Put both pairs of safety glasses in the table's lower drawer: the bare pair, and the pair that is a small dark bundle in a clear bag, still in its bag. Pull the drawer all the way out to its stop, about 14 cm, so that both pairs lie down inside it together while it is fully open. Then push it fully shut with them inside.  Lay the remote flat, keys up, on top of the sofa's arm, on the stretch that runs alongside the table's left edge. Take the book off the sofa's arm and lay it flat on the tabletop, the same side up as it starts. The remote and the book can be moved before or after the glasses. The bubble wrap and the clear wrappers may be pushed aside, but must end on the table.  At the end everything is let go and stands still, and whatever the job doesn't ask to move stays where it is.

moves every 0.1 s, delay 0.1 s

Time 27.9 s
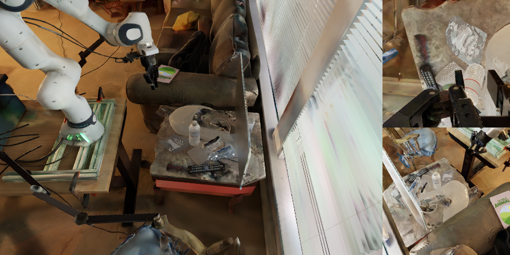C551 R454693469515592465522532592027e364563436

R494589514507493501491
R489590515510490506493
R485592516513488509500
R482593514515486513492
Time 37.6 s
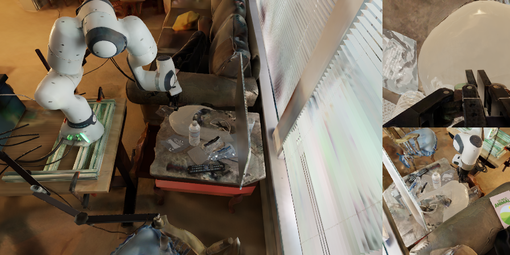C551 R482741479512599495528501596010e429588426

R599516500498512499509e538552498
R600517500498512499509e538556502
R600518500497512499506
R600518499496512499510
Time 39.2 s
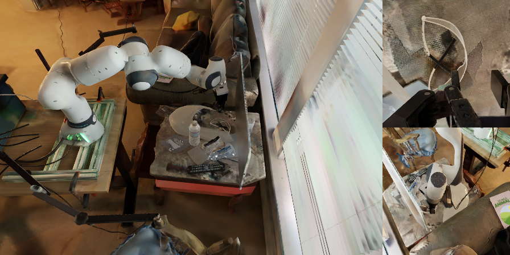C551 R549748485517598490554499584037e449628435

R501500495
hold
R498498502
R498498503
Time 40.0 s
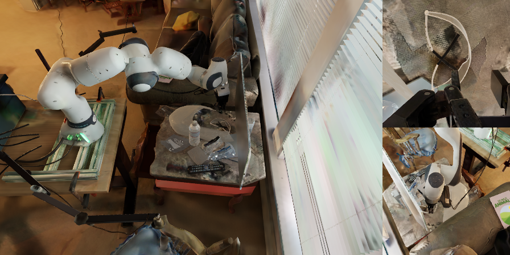C551 R550749483515598490555500584037e449630435

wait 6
R504516499
R510532498500501499500
R514543497
R519549497
R521545498
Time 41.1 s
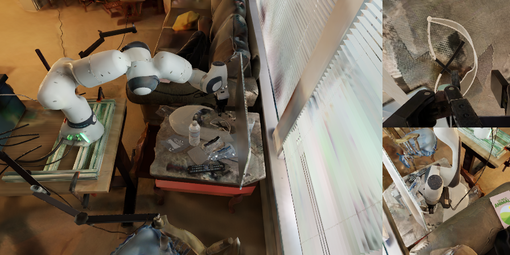C551 R549754482514599490555501583037e449633435

R522539500499500497500
R520531501498500496500
R517525501498500496500
R513517500498500496500
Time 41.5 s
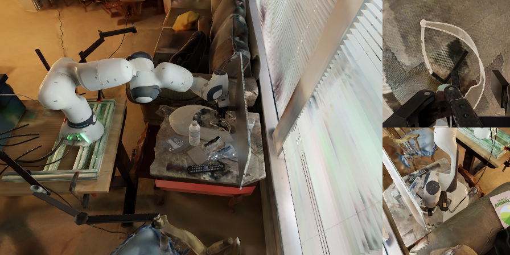C551 R551768481513599491556500583037e450647437

R511511499498499497500
R509505499498499497492
R508501499498499496492
R508498500498500496495
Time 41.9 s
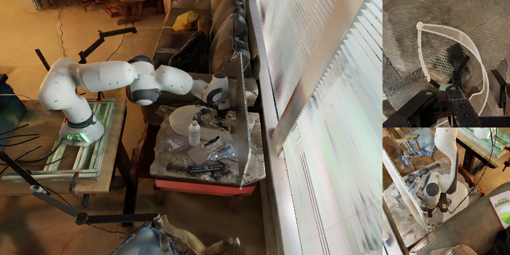C551 R551771481513599491556500583032e449651438

R507497500498500496500
R507497500498500496471
R507497500498500496471
R507497500498500496475
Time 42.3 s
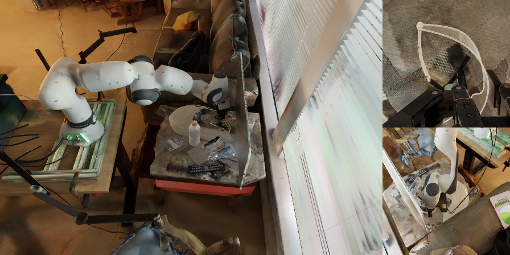C551 R551771481513599491556500583020e449651438

R507497500498500496485
R507497500498500497494
R505497500498500498495
R504498500499501498495
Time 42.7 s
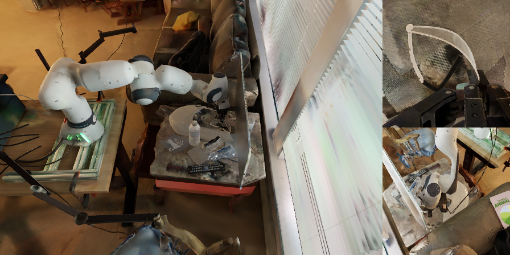C551 R552771481515598490555500584006e449651438

R503498499
R502499499
hold
hold
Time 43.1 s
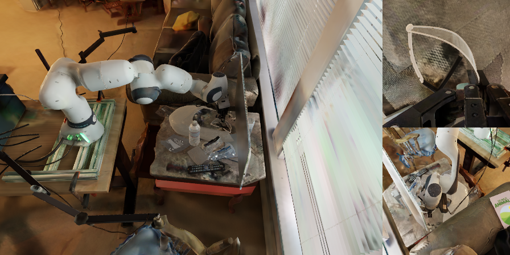C551 R553771481516598489556500583006e449651439

R492496508
R485492518
R485482517
R487473512
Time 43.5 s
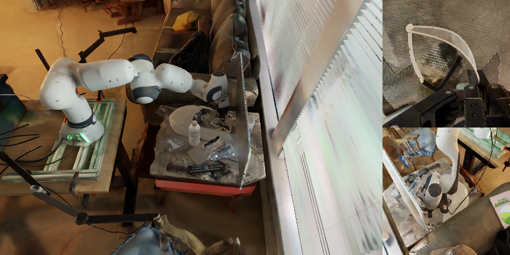C551 R553770483517598489556500583006e449649440

R489460504e501451496
R488450498e499443492
R485444496
R482440496
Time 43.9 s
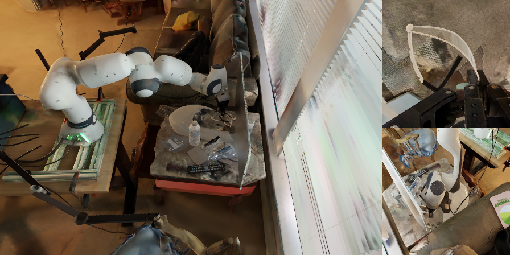C551 R553759485518598489556499583006e449640440

R479440495500499504495
R476440494500500504495
R476459495500500505495
R476476498500499505495
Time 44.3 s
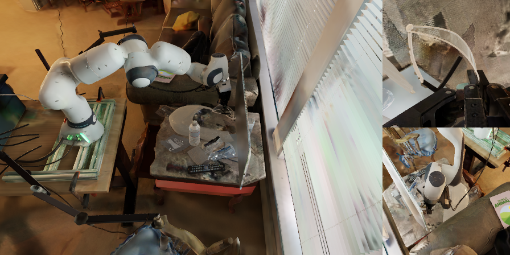C551 R554741484520597489556498583006e448626438

R477492500501499506495
R479501502501499506495
R482502503501500505495
R485501503501500504495
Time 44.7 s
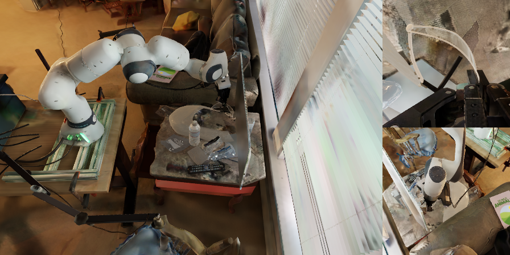C551 R551737483519597488556499583006e446620436

R488498503501500504495
R493497501
R497497500
hold
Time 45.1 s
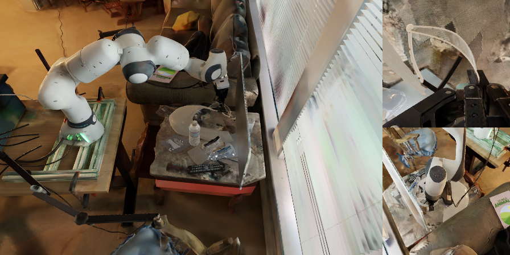C551 R548737484516598489556500583006e446620435

hold
hold
hold
hold
hold
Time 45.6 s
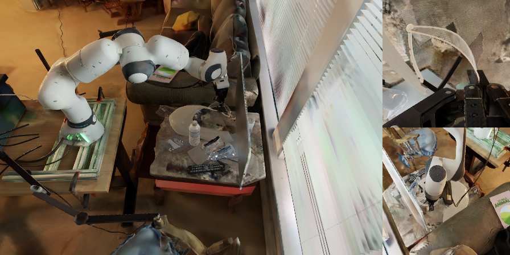C551 R547737484515598489556500583006e446619435

hold
hold
hold
hold
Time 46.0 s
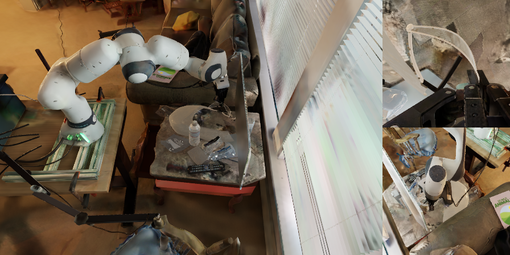C551 R547737484515598489556501583006e446619435

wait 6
R473499505501484501495
R445498509503469502495
R419495513504457503495
R403489510504452502495
R394485507504450502495
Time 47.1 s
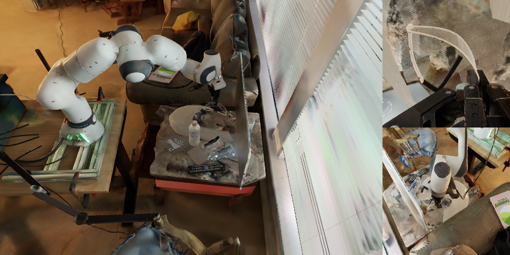C551 R536739488513599497530499595006e445614430

R390483505504450502495
R390486501504454503495
R391490498504459503495
R394496494505467504495e470459480
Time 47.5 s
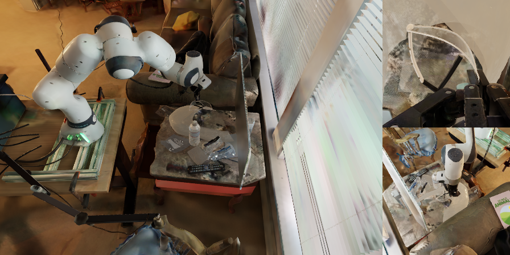C551 R507738492506600507484494599006e439602420

R396500492505473505495e473465485
R398504489504480506495
R399505487504486507495
R401506487504489508495
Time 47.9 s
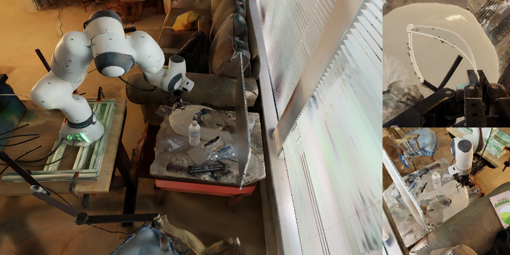C551 R477742490494599511459488591006e435595415

R402506486504490508495
R404507487504490508495
R405507487504491507495
R413510487504487506495
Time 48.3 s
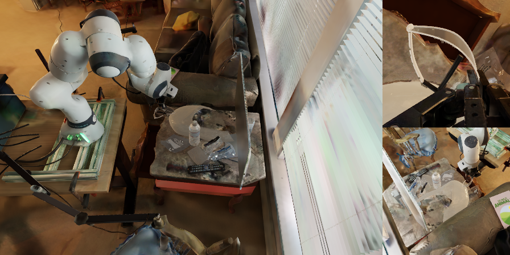C551 R448747486480597512453480586006e433594412

R420513486505483505495
R437518487507474501495
R450524491509466499495e514515516
R465529494510458497495e518522520
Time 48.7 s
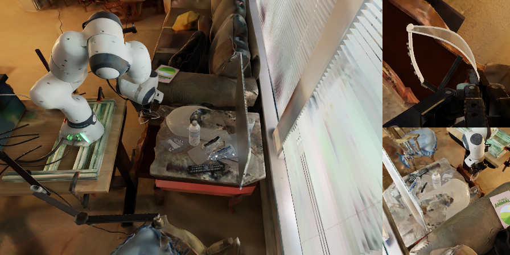C551 R425752479472595509439475575006e434596413

R474533496511452495495
R484535497511451494495
R489537497510452493495
R496537497506460493495
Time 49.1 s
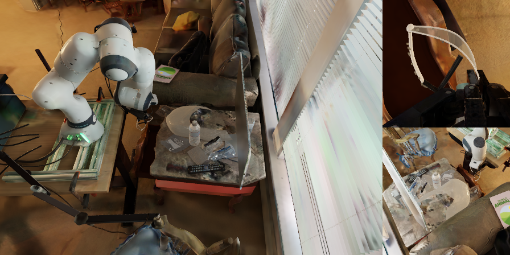C551 R417762474472596502411473537006e439602418

R501537497502467491495
R509536497497477489495
R516535495492485487495
R512524499494492489495
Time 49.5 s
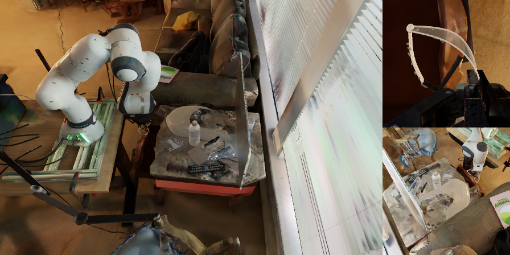C551 R419773470480598493402481507006e443610426

R507513504497496493495
R501505506500499496495
R499501504
R497499503
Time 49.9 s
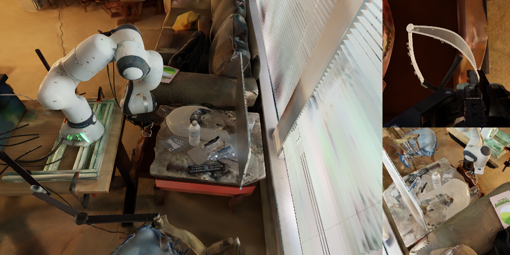C551 R422778469487598486401487502006e445613432

R496499503
R495498504
R495498504
R496498503
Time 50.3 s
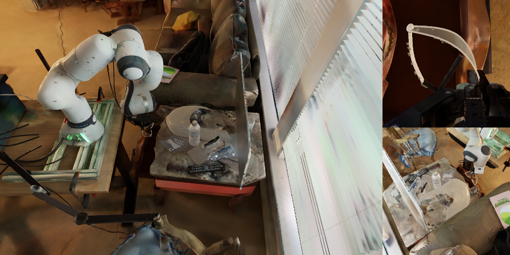C551 R422779470489598487401489502006e445613432

R496498503
R497498502
R498498501
R499498500
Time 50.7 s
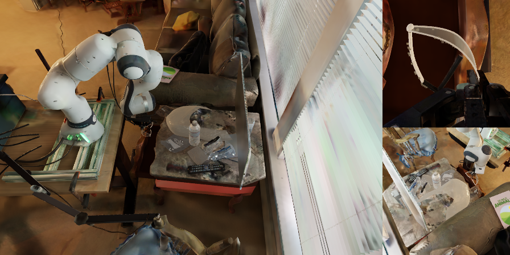C551 R421779470489599487401489502006e445613433

hold
R501498499
R501498499
R501498499
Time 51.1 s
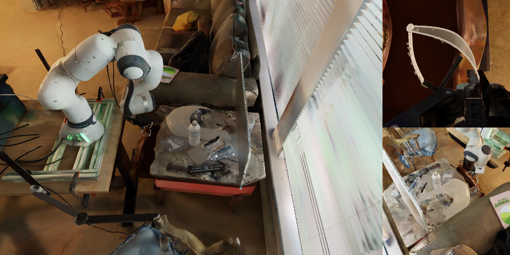C551 R421779470488599488401489503006e445613433

R501498499
R501498499
R502498499
R502499499
R501499499
hold
R506513494497499497495
R511528488494498495495
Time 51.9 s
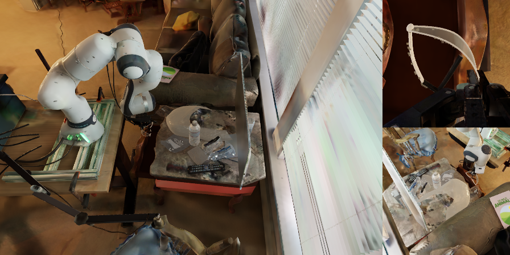C551 R421778470489599488401489502006e445614433

R514547482494499495495
R514564481494499496495
R510575485495501496495
R506581489496502495495
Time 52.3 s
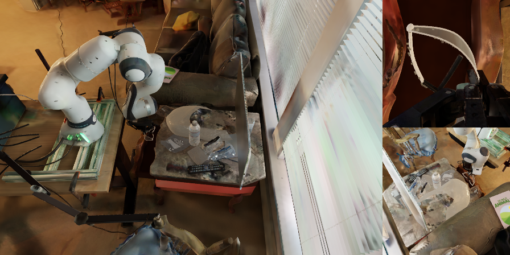C551 R425786464494598484400494501006e446619434

R503582496497504493495
R501580501497505490495
R503571504498505490495
R505562505498505490495
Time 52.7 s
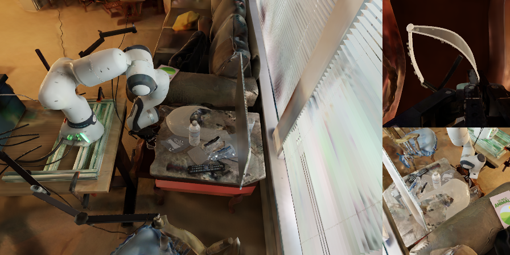C551 R427804460500598481400500504006e450636434

R507553505499504491495
R509546505499504491495
R507538504500504493495
R504533504500503494495
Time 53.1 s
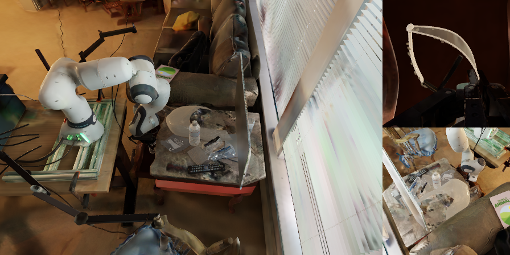C551 R429815460506598481400507506006e450647435

R501526504499502496495
R499521503499502497495e496520509
R498517503499502497495
R497515503499502498495
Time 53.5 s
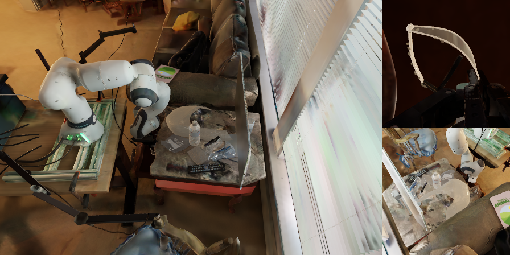C551 R431820461509598482401511508006e450652435

R496513503499501498517
R495513502499501498517
R496512501499501499515
R497509501499501499506
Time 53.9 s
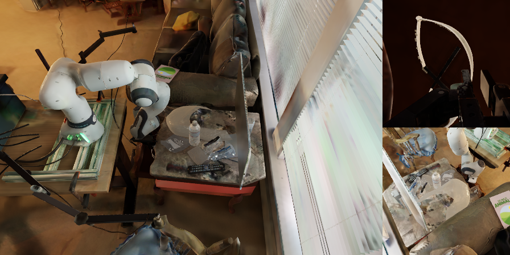C551 R431822461510598482401512509016e449653436

R499505500
hold
hold
R501498500
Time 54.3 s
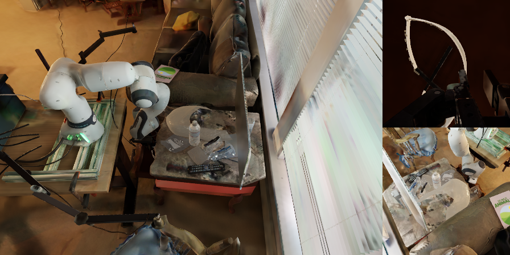C551 R430824461511598481401513510022e449656437

R501498500
R501498500
R501498500
R501498500
R501498500
R501498500
R501498500
R501498500
R500498500
hold
R499498500
R499498500
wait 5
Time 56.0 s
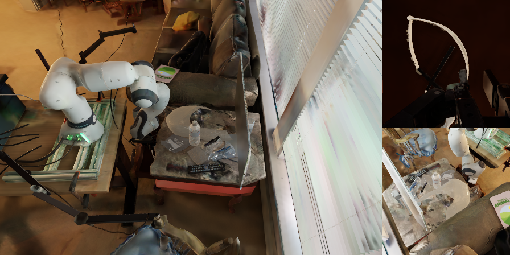C551 R431824461511597481401513510022e449656437

hold
R498500500
hold
hold
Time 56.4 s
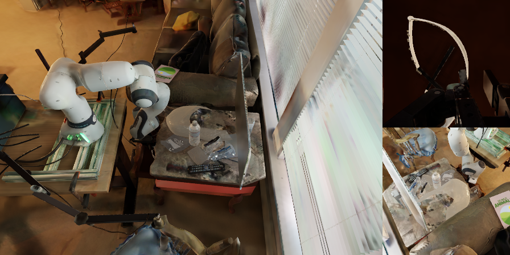C551 R430824461511598481401513510022e449655437

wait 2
R496488501499498503500
R492475502499497506500
R489462502499496510500
R489452503500495512500
R492442502500494513500
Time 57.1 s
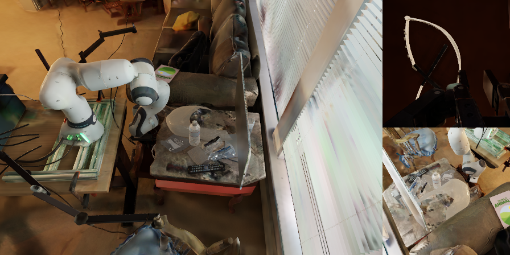C551 R428820462508598480401510508022e449652437

R494434500501494514500
R497426498501495511500
R499420495501496508500
R500414493501498504500
